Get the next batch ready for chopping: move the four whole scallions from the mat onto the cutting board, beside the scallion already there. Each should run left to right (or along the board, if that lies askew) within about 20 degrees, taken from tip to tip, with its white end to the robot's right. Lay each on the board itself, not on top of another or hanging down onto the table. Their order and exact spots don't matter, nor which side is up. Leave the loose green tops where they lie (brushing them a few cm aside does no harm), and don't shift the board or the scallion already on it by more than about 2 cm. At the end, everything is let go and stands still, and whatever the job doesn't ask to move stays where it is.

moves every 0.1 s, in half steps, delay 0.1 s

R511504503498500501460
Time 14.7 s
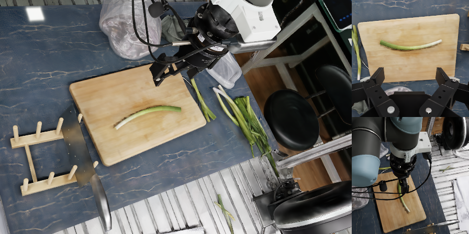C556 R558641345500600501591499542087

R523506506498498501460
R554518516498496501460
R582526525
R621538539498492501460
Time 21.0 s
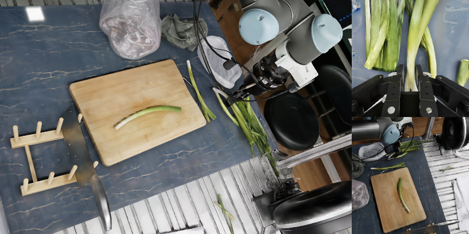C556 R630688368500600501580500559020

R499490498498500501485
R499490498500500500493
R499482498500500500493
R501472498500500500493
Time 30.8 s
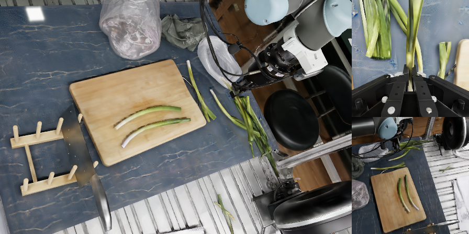C556 R623673367500600500586500552007

R315450455500388500493
R300472453500374500493
R295484452500364500493
R291490451500360500493
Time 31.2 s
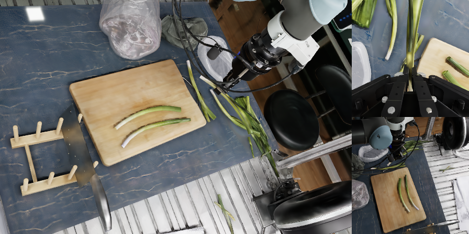C556 R602666361500600500556500583007

R289494452499356498493
R284494449499358498493
R281494447499360498493
R278502448499370498493
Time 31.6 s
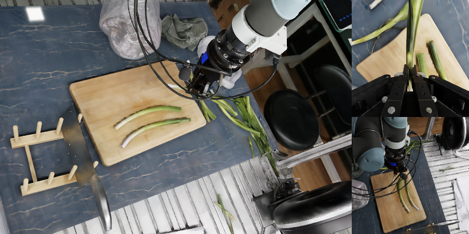C556 R579665356500600501504499600007

R277512447498378501493
R311538456498406501493
R347564466498432501493
R400568478500460500493
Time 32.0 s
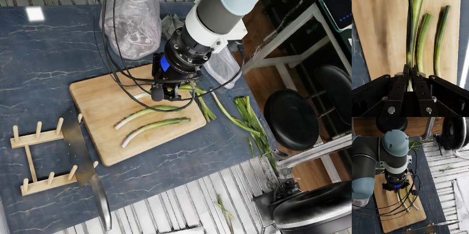C556 R554668349500600500457500590007

R440564488500478500493
R469544494500490500493
R485530498
R491516498
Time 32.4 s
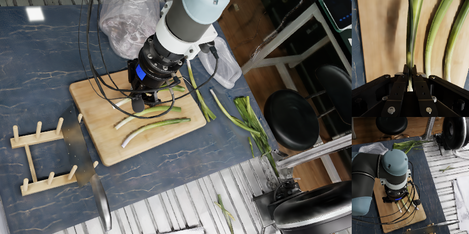C556 R545675348500600500446500584007

R496506499
R496502499
hold
hold
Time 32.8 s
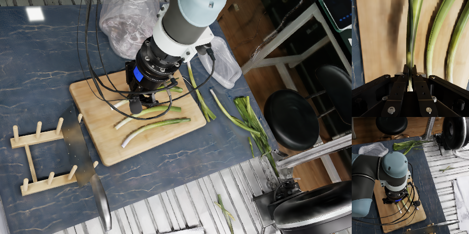C556 R545677347500600500446500584007

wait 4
R502506499
R502514499
R501528498
R503544497
R501544498
R502542499
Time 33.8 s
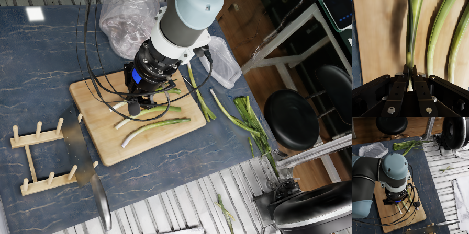C556 R544679347500600500446500584007

R502532499500502500518
R502522499500502500518
R502514499500502500518
R502508501500500500518
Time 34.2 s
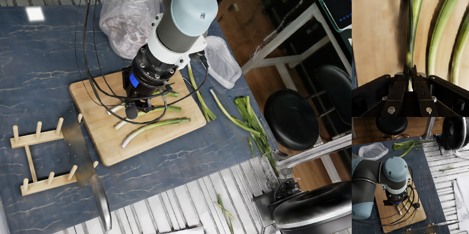C556 R544683347500600500446500584009

R502494501500500500514
R502482501
R504446501
R509414502
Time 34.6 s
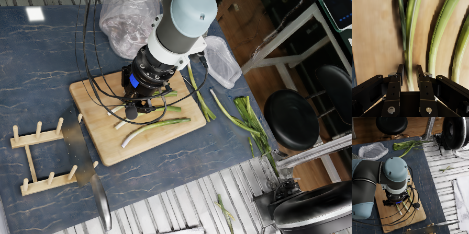C556 R545683347500600500446500584025

R549392505500514500505
R589384512500528500505
R636408520500552500505
R670434527500572500505
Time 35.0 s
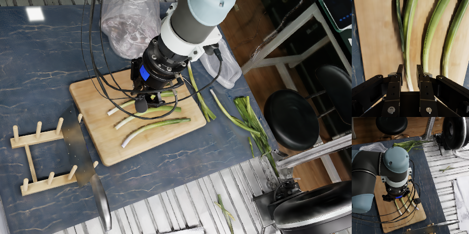C556 R549673348500600501451499587026

R694458531498590501500
R705478534500604500500
R712488536500614500500
R714494537500620500500
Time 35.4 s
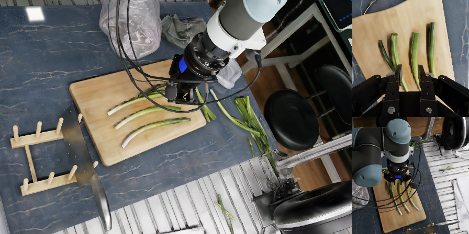C556 R571667351500600500483500599030

R716496537500620500500
R716496537500618500500
R716504537500608500500
R714512535499600498500
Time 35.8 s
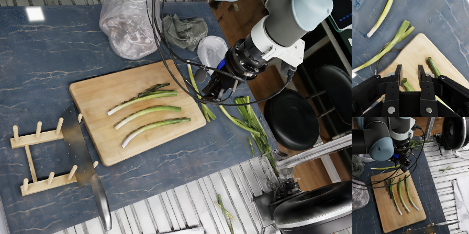C556 R597666355499600500533500595030

R677540531499576498500
R642566524500556500500
R594570517500534500500
R557566511500520500500
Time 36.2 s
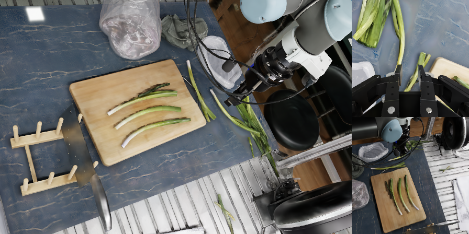C556 R619671359500600500563500578030

R531546506500510500500
R515530502
R507518502
R502508501
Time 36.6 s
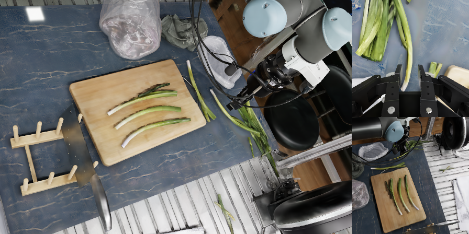C556 R624677359500600500568500574030

R502504501
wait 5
R499510498
R499524498
R499546498
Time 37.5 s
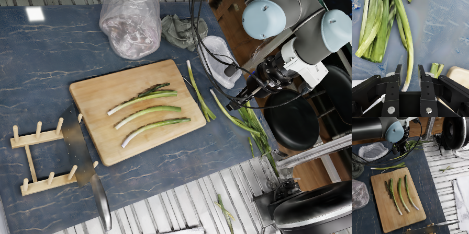C556 R624678360500600500568500573030

R498566501
R498564501
R498560501
R498542501500500500470
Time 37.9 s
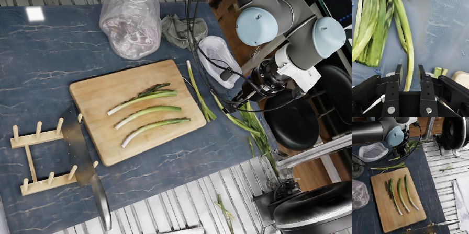C556 R624684360500600500568500574030

R498528499500500500470
R498516499500500500470
R498510499
R498506499500500500479
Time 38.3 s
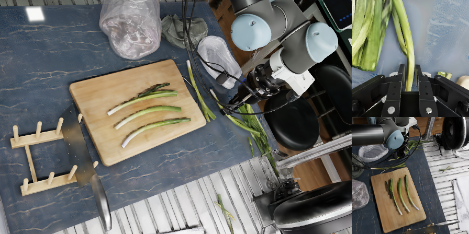C556 R624688360500600500568500574015

R498504499500500500492
R498492501500500500492
R498482501500500500492
R500452500
R498424501
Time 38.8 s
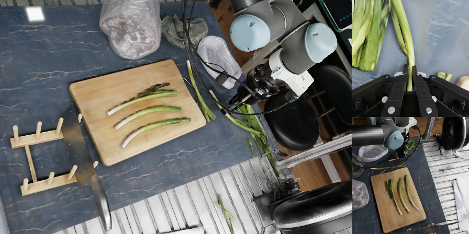C556 R624689360500600500568500574008

R487384497499492498492
R470354496498484499492
R424364495499466498492
R384380493499450498492
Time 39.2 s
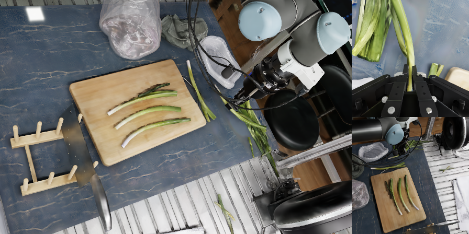C556 R622678359500600501566500575008

R344416492500432500492
R319446493500418500492
R305470493500408500492
R296484491500400500492
